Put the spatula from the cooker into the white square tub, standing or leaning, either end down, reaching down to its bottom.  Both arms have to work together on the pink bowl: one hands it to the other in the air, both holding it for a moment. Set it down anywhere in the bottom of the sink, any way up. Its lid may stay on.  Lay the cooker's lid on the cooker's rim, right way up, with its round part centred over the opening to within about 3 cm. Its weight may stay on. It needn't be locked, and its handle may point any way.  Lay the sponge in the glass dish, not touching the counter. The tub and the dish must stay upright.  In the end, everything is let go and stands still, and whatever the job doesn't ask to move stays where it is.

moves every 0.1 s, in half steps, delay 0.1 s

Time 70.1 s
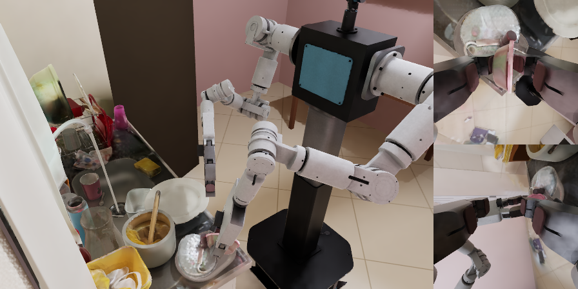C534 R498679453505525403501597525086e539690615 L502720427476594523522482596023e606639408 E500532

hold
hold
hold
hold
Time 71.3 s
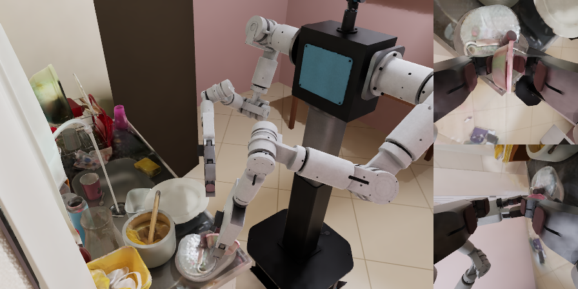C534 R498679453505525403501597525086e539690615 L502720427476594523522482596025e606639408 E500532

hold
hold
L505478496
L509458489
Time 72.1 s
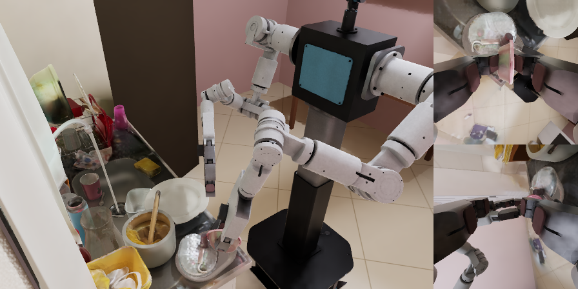C534 R498679453505525403501597525086e539690615 L506707425476593526520478596023e607636404 E500532

L494464494539466510500
L492480497541464511500
L493484500541464511500
L493486500542464509500
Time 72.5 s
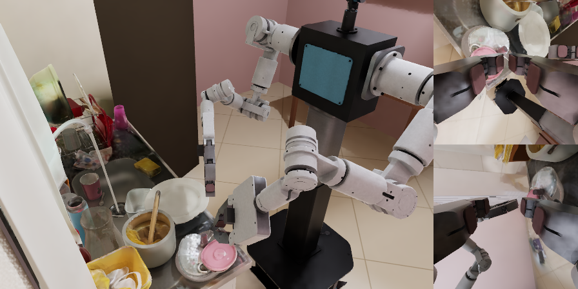C534 R498679453505525403501597525086e539689615 L504699424460581543499453588022e617645400 E500532

L492486502544464510500e554582527
L493486503543464512500e555588540
L493486503542462509500
L494488506542464509500
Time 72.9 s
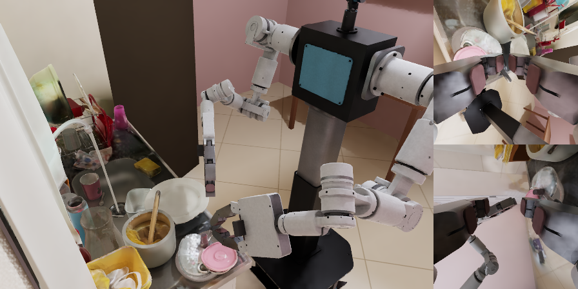C534 R498679453505525403501597525086e539690615 L502695424441562552482427566023e629662406 E500532

L494488506541464511500
L494488506542464509500
L493486507544464510500
L491486506543464512500
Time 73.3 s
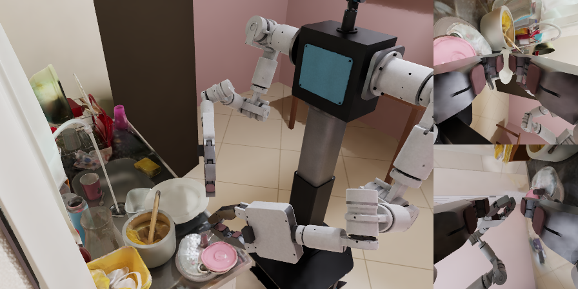C534 R498679452505525403501597525086e539690615 L500692424423541550475410535023e640678421 E500532

L493488507542464509500
L494486508542464509500
L494486508539466510500
L494488508538470508500
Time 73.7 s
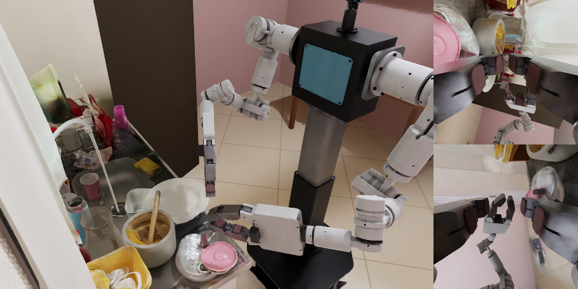C534 R498679452505525403501597525086e539690615 L498688425409520537478403499023e647688445 E500532

L494492508529478507500e545514569
L497494505518484505500e553514536
L503502507509492501500
hold
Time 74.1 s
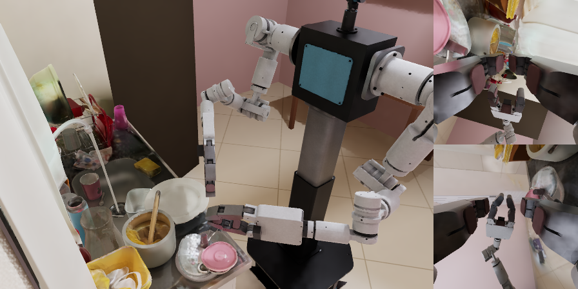C534 R498679452505525403501597525086e539690615 L497686426404511525484404478023e654691460 E500532

hold
hold
hold
L502502497491508496500
L504508493481514492500
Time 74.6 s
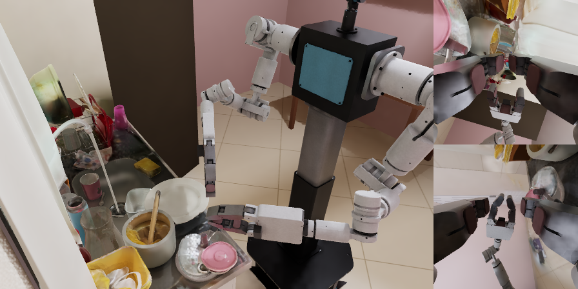C534 R498679452505525403501597525086e539690615 L497687427404511526483404478023e654691458 E500532

L506508487467522488512e500490375
L508510484461530483512e490476351
L511514481453534480513
L507510478450534481509
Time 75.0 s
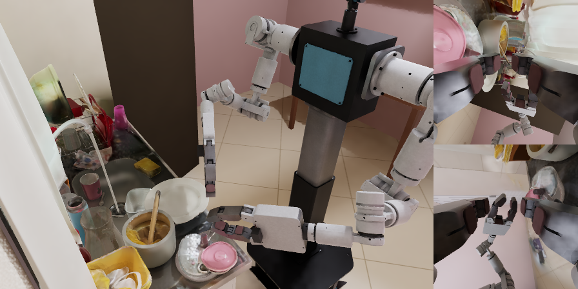C534 R498679452505525403501597525086e539690615 L499690425412529538471404505038e653687436 E500532

L509512480450534481512
L509512480451534479508
L509510480451536479512
L507508478452536482509
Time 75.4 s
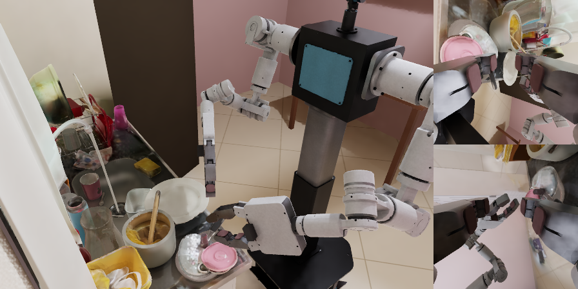C534 R498679452505525403501597525086e539689615 L502694422430556544464419546056e641673411 E500532

L506510480453534480513
L507510483451534479509
L508508484451536479512
L508510484451536479509
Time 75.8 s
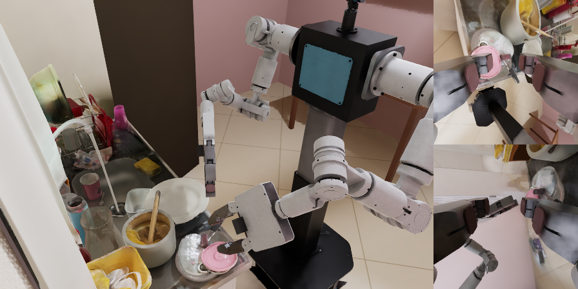C534 R498679452505525403501597525086e539689615 L504699418451580535470447579075e626653399 E500532

L507510486453536480512
L506512487453536480509
L507510490456532483510
L506508492462528484507
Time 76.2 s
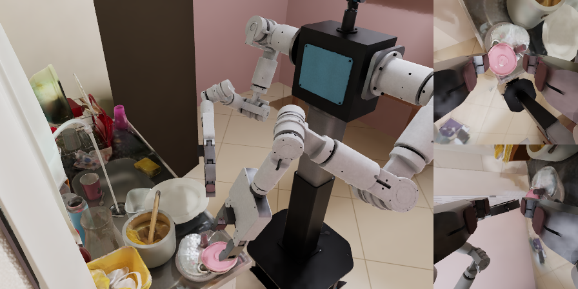C534 R498679452505525403501597525086e539689615 L507702414471594515488481597092e612636399 E500532

L503506495473520489506
L502504497481514492500e471488529
L501502498489508495500e483498522
L499500504
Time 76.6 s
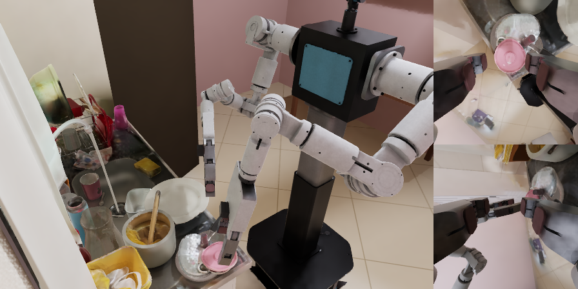C534 R498679453505525403501597525086e539689615 L507704413479598501501499600101e604630404 E500532

hold
hold
hold
L492520502501504498500
L486540500501508498500
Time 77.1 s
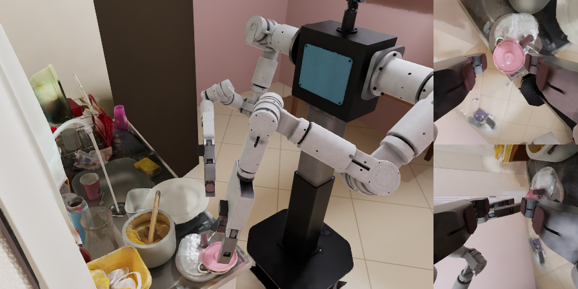C534 R498679453505525403501597525086e539689615 L507705413480598500503500600101e603630406 E500532

L484554499501510496500
L481562499501512496500
L487548501499508497500
L494534501
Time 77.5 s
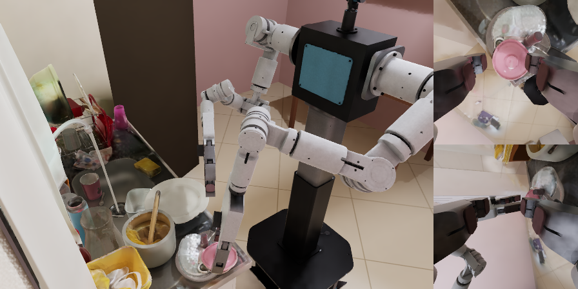C534 R498679453505525403501597525086e539689615 L503716412482598502511500599101e601630408 E500532

L497526501
L497522501
L496520502
L496520502
